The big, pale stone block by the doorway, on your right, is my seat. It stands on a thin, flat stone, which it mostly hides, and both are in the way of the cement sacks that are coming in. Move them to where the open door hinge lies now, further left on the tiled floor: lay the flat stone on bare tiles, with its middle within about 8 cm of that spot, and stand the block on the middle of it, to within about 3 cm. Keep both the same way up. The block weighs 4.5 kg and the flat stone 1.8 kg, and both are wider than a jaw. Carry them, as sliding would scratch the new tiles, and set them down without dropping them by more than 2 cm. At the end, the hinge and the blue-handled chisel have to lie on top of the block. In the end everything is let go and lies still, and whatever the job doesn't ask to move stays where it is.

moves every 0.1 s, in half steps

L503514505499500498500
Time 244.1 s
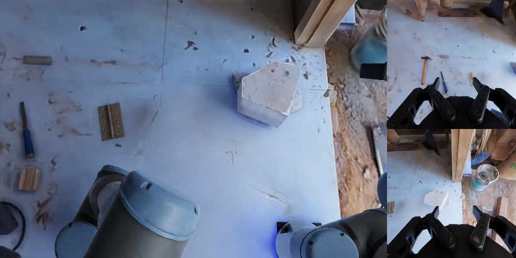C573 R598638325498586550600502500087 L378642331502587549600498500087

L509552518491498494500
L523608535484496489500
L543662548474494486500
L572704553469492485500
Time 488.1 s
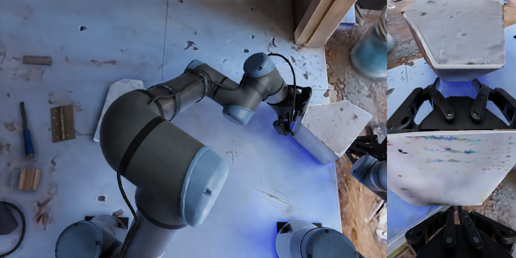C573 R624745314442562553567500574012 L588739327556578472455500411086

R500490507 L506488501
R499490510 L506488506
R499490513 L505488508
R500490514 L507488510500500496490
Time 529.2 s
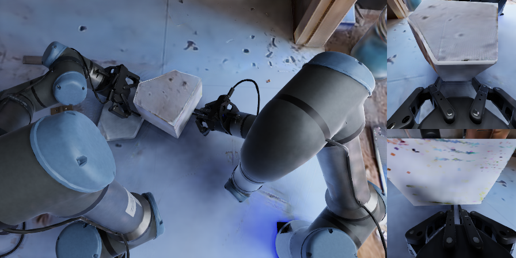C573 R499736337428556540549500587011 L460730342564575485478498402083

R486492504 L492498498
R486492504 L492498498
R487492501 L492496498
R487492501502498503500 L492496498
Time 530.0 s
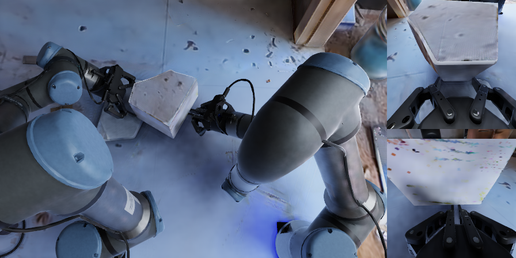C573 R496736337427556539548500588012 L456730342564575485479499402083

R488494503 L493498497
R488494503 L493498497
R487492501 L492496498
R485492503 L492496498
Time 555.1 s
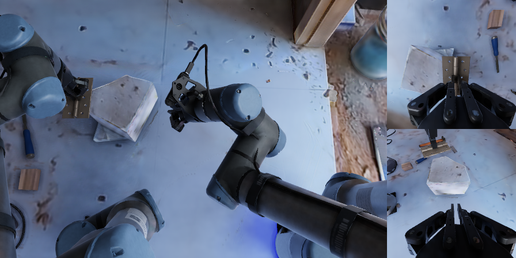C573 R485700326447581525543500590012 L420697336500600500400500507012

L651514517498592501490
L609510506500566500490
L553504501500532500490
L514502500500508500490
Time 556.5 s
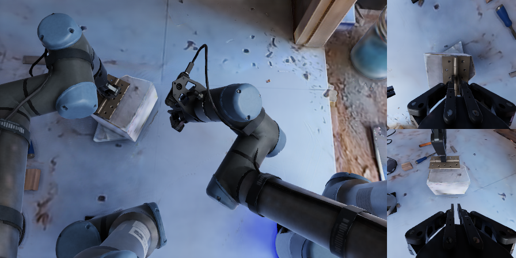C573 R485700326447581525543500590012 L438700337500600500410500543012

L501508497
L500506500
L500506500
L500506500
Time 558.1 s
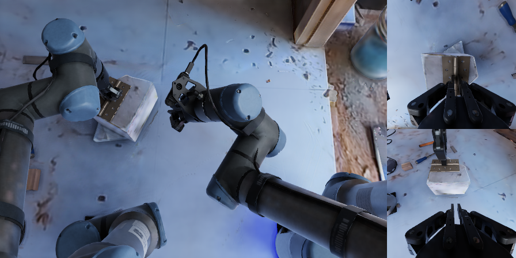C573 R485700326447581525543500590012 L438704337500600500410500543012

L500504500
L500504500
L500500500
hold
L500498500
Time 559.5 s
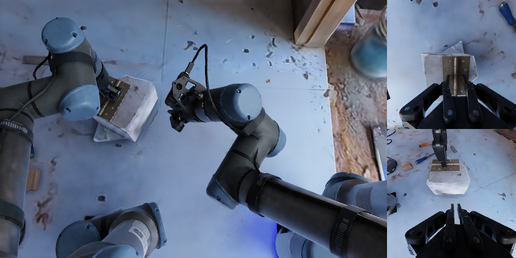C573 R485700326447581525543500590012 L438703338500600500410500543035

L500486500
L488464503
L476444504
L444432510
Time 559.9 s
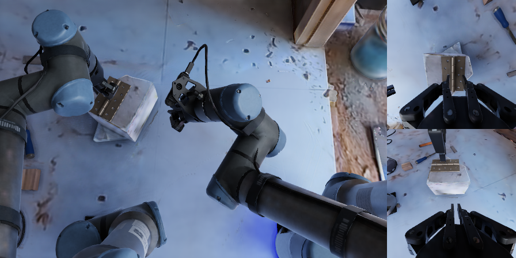C573 R485700326447581525543500590012 L435697338500600500410500543035

L425436513
L407438517
L408438516
L407438517
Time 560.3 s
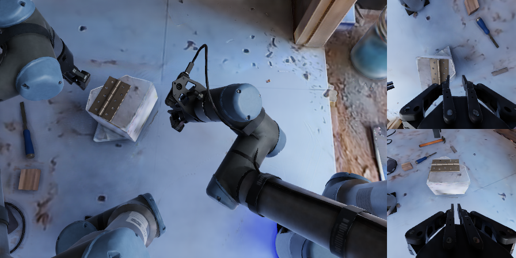C573 R485700326447581525543500590012 L419685341500600500410500543035

L408440516
L408440519
L408440516
L441462512
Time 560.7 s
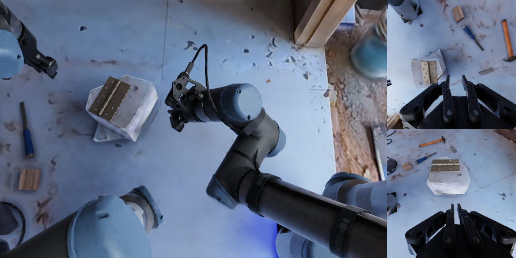C573 R485700326447581525543500590012 L403674344500600500410500543035

L474484505
hold
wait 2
L486516500500496500500
L450552499500482500500
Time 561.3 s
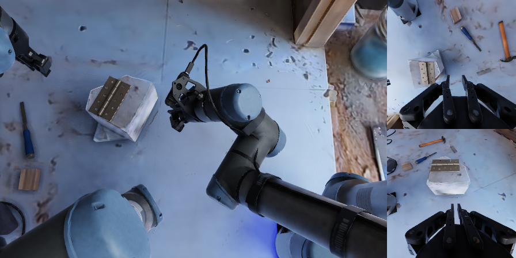C573 R485700326447581525543500590012 L400675344500600500409500541035

L401606490500462500500
L362654475500444500500
L345686448500434500500
L346696421500428500500
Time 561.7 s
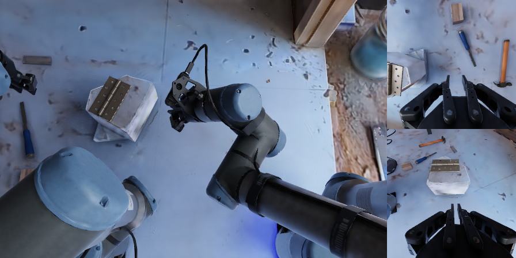C573 R485700326447581525543500590012 L376702339500600500400500509035

L366688399500428500500
L396664394500436500500
L429628405500448500500
L461582435499466498500
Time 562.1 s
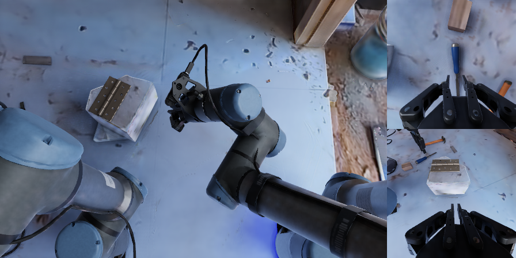C573 R485700326447581525543500590012 L359728323499600500403499474035

L485536469500484500500
L497510492
hold
hold
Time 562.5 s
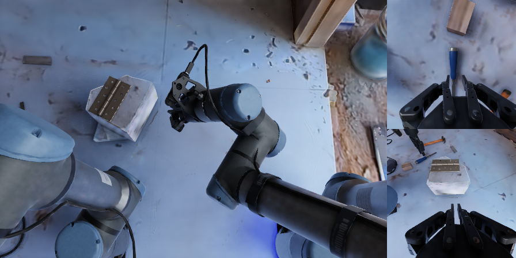C573 R485700326447581525543500590012 L357733319500600500406500467035

hold
L503506501502500499510
L506510501502500499510
L508514502501500497510
L507514500
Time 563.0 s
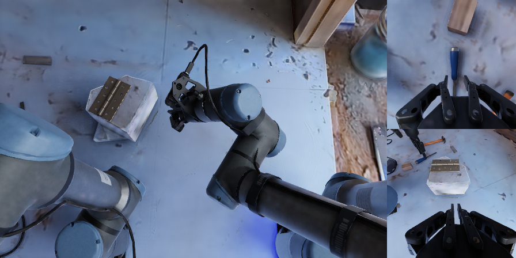C573 R485700326447581525543500590012 L358734319500600500405500467045

L507512500
L504512500
L503510501
L501512502
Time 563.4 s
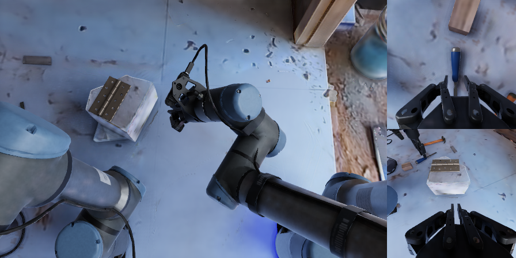C573 R485700326447581525543500590012 L359736319501600500405501467045

L501510502
L501510502
L502508499
L500508500
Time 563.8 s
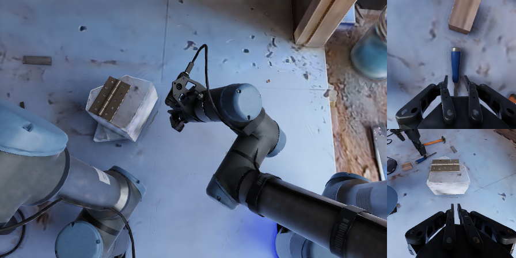C573 R485700326447581525543500590012 L359737319501600500405501467045

L500508500
L500508500
L500506500
L502506499
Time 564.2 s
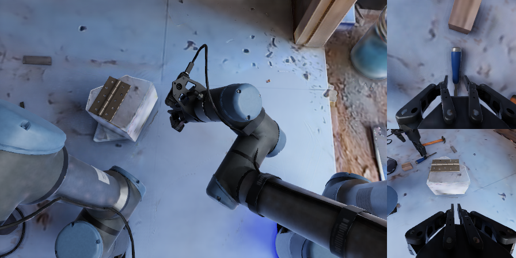C573 R485700326447581525543500590012 L359738319501600500405501467045

L500506500
L500508500
L500508500
L500508500
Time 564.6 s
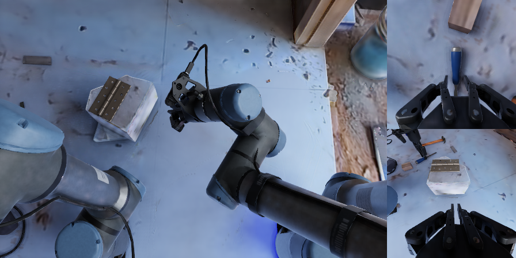C573 R485700326447581525543500590012 L359739319501600500405501467045

L500506500
L500506500
hold
hold
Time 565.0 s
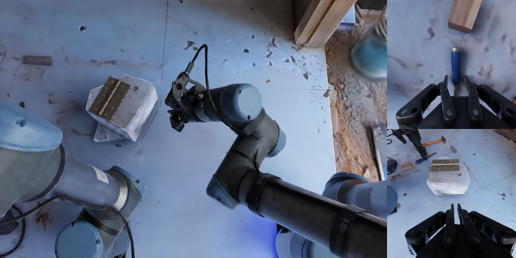C573 R485700326447581525543500590012 L359740319501600500405501467045

hold
hold
L500502500500500500460
L500500500500500500460
L500500500500500500460
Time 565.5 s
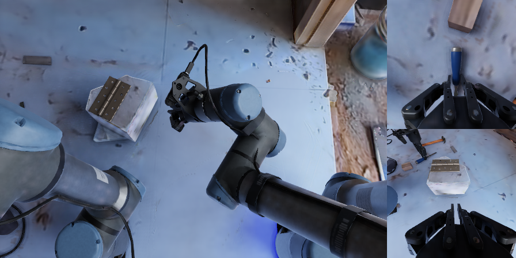C573 R485700326447581525543500590012 L359740319501600500406501467025

L500500500500500500470
L500500500500500500479
L500500500500500500479
L500500500500500500479
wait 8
L500494500
L500488500
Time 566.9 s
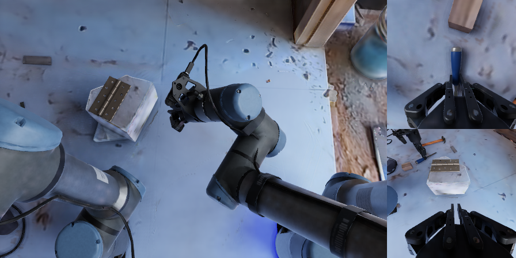C573 R485700326447581525543500590012 L359740319501600500406501467021

L513464501
L522444505
L540414507
L548398507
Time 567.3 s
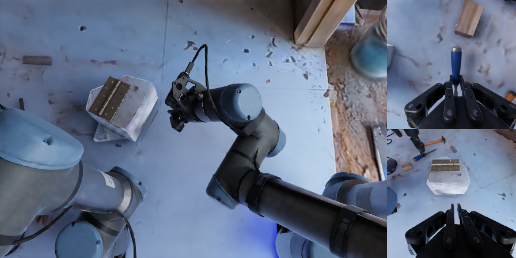C573 R485700326447581525543500590012 L363732319501600500406501467021

L556384506
L555386508
L556386506
L555386508
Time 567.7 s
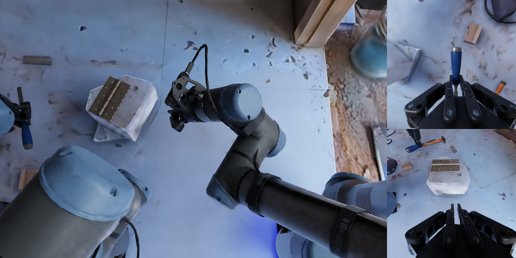C573 R485700326447581525543500590012 L374709320501600500406501467021

L556386506
L555386508
L537426505
L514466503
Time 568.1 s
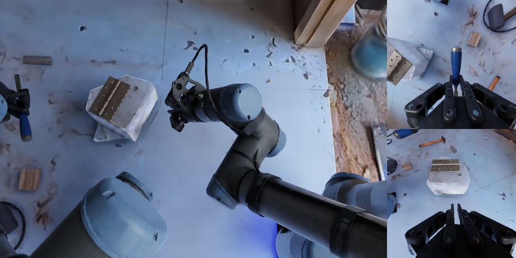C573 R485700326447581525543500590012 L383692321501600500405501467021

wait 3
L510500505500504500490
L539504520500514500490
L582506538500528500490
L624512549501540502490
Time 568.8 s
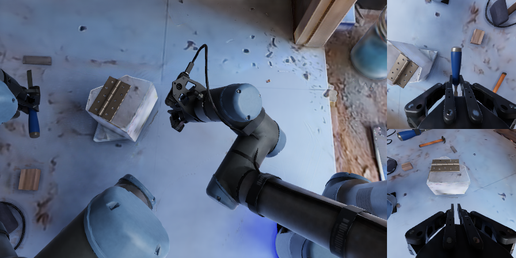C573 R485700326447581525543500590012 L391693325501600500403501478021

L657514548501550502490
L682516539501556502490
L693514526498560501490
L693514509498560501490
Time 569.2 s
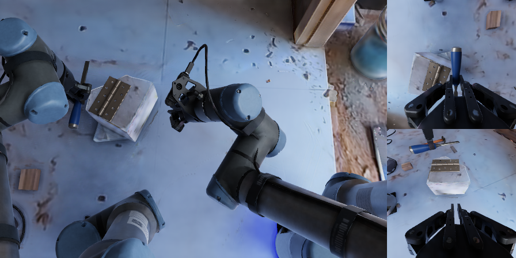C573 R485700326447581525543500590012 L424696332500600500401500512021

L679514494500558500490
L656514483500550500490
L619510478500538500490
L576506482500524500490
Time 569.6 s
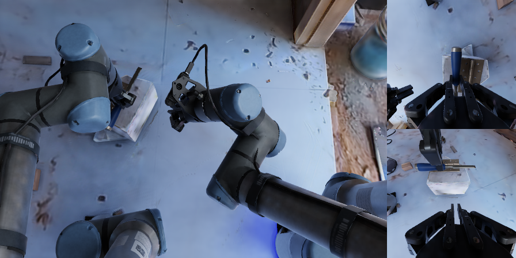C573 R485700326447581525543500590012 L450698329500600500408500540021

L534504490500510500490
L511500498
hold
hold
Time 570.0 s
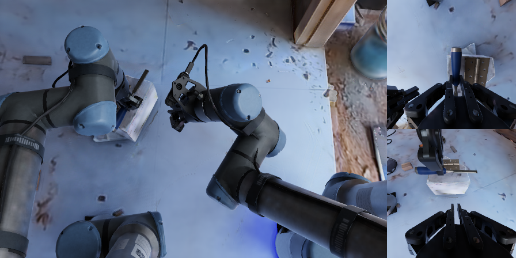C573 R485700326447581525543500590012 L452698329500600500410500543021

hold
L500502500
L500504500
L498506501
L499506498
L499506498
L499506498
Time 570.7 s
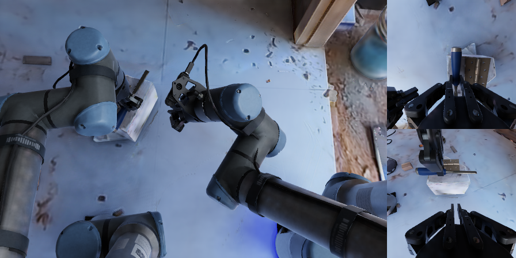C573 R485700326447581525543500590012 L452699329500600500410500543021

L498506501
L500508500
L500508500
L499508498
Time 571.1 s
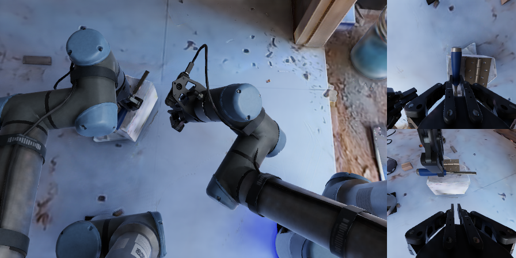C573 R485700326447581525543500590012 L452700329500600500410500543021

L499506498
L499506498
L500506500
L500506500501502502490
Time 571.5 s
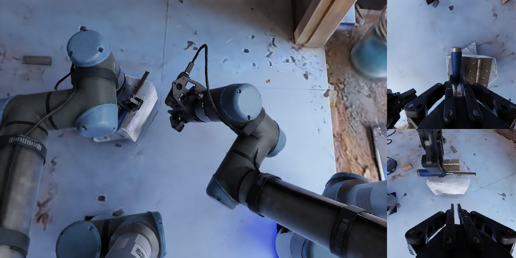C573 R485700326447581525543500590012 L452701329500600500410500543021

L500506500
L500506500
L500506500
L499508498
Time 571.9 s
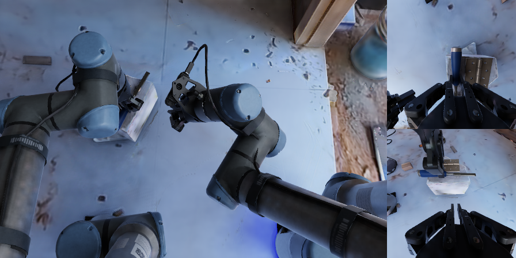C573 R485700326447581525543500590012 L452702329499600500410499543021

L499508498
L499504498
L500504500
L500504500
L500506500
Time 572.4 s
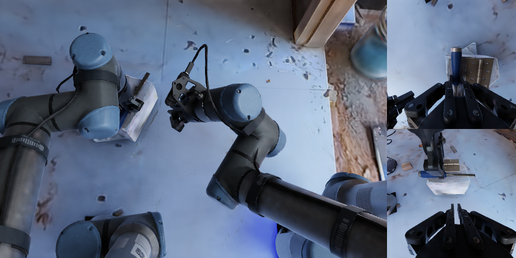C573 R485700326447581525543500590012 L452703329499600500410499544021

L500506500
L500506500
L500506500
L499506498
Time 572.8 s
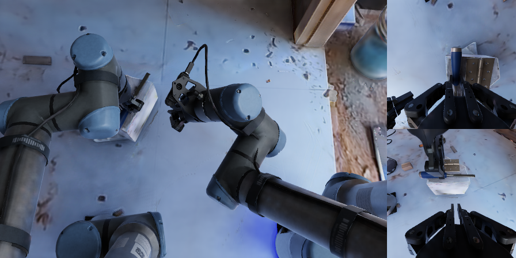C573 R485700326447581525543500590012 L452704329499600500410499544021

L499506498
L499506498
L500504500
L500506500
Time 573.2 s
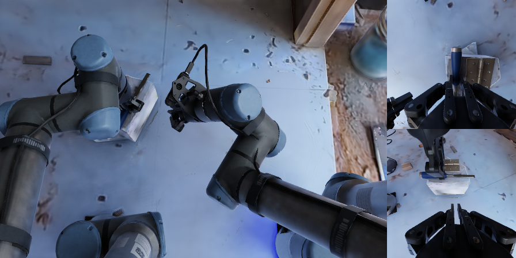C573 R485700326447581525543500590012 L452704329499600501410499544021

L500500500
hold
hold
hold
hold
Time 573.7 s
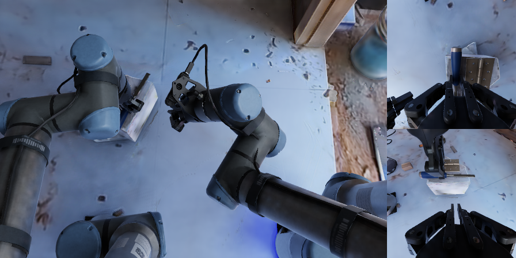C573 R485700326447581525543500590012 L452704329499600501410499544021

L500504500500500500517
L500502500500500500517
L500502500500500500517
L500500500500500500510
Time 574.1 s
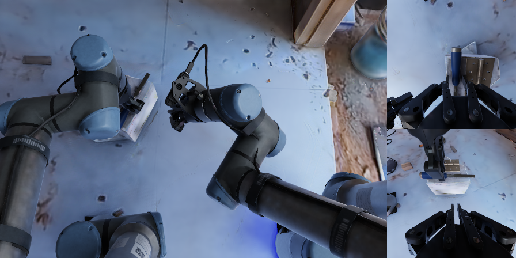C573 R485700326447581525543500590012 L452704329499600501410499544038

L500492500
L500486500
L490462507
L480446513
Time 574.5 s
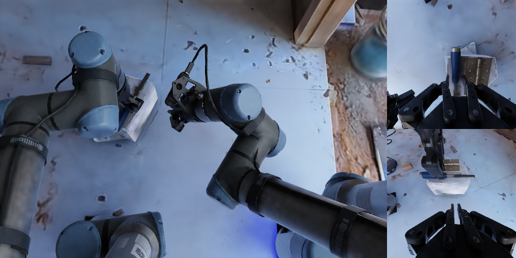C573 R485700326447581525543500590012 L452702329499600501410499544038

L456430528
L443428537
L430426547
L432428546
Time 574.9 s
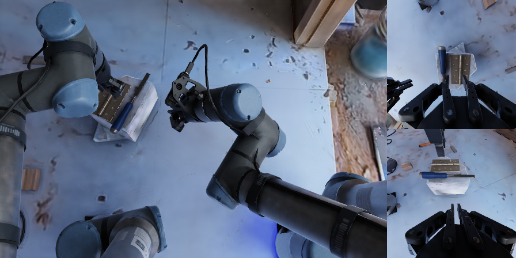C573 R485700326447581525543500590012 L443689335499600501410499544038

L432430546
L432428546
L432428546
L432428546
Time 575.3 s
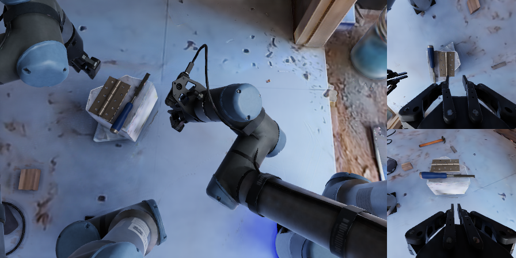C573 R485700326447581525543500590012 L429674345499600501410499544038

L456456528
L480480513
hold
hold
hold
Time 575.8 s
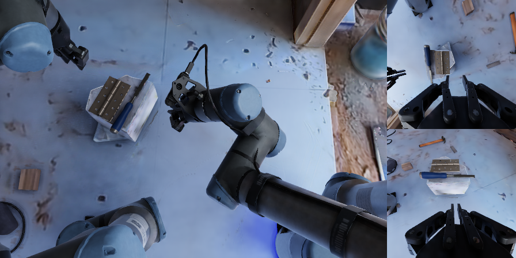C573 R485700326447581525543500590012 L425670347499600501410499544038

R500500500500500500540 L500500500500500500540
R500500500500500500540 L500500500500500500540
R500500500500500500540 L500500500500500500540
R500500500500500500540 L500500500500500500537
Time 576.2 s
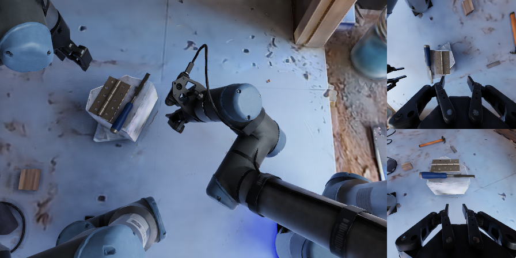C573 R485700326447581525543500590039 L425670347499600501410499544063

R500500500500500500540 L500500500500500500525
R500500500500500500536 L500500500500500500513
R500500500500500500523
R500500500500500500510
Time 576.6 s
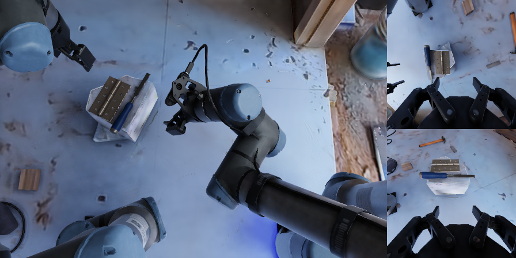C573 R485700326447581525543500590087 L425670347499600501410499544087

hold
hold
hold
hold
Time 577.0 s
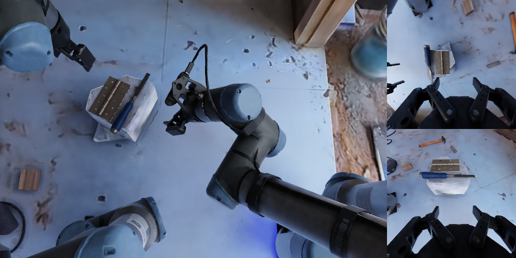C573 R485700326447581525543500590087 L425670347499600501410499544087

hold
hold
hold
hold
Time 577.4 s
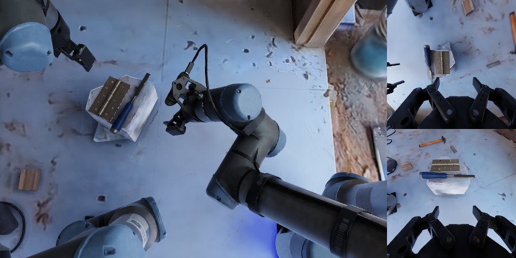C573 R485700326447581525543500590087 L425670347499600501410499544087

hold
hold
hold
hold
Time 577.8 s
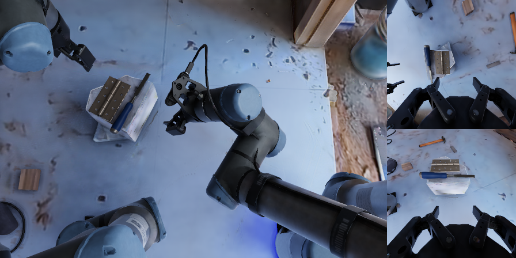C573 R485700326447581525543500590087 L425670347499600501410499544087

done
